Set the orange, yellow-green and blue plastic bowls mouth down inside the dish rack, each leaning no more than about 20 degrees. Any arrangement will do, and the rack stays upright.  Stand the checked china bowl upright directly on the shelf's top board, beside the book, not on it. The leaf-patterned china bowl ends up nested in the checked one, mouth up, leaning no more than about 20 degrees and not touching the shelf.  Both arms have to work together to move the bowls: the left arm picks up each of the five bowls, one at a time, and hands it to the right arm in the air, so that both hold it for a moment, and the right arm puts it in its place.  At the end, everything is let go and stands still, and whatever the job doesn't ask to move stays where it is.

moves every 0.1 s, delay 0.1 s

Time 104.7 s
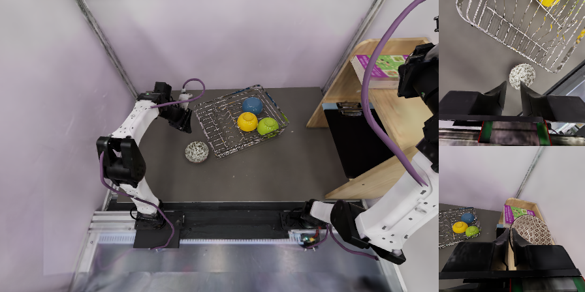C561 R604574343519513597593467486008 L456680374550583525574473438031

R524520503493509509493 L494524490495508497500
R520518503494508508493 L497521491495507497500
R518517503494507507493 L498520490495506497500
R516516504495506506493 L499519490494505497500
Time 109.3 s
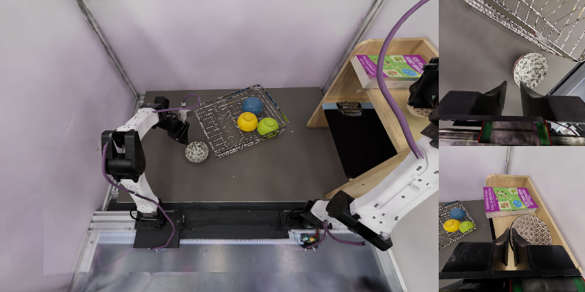C561 R618588342533528590594478473008 L453695368554583514568467434031

R509504502500498495493 L509514504
R509505501499498496493 L508513503
R506503502500498496493 L507511504
R505501502501498495493 L506511503
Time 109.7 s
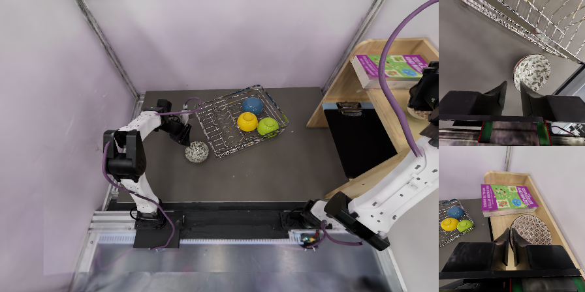C561 R620590342532529590594477474008 L454699368554583515567468434031

R504503502500498496493 L506511503
R504502501500499496493 L506511502
R504500501501499496493 L506510502
R504501501501499496493 L505510502
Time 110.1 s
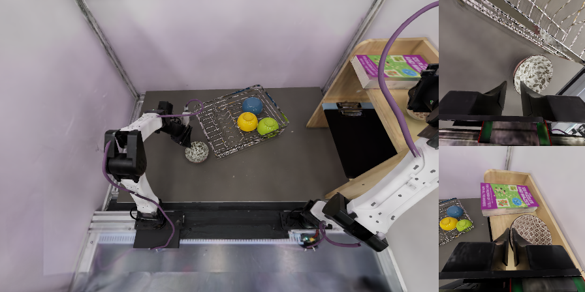C561 R620591342532529590594477474008 L455701368554582516568468433031

R503500501501499496493 L504508502
R503498501500499497493 L504506502
R503498501500499497493 L504506502
R504498501500499497493 L504505501
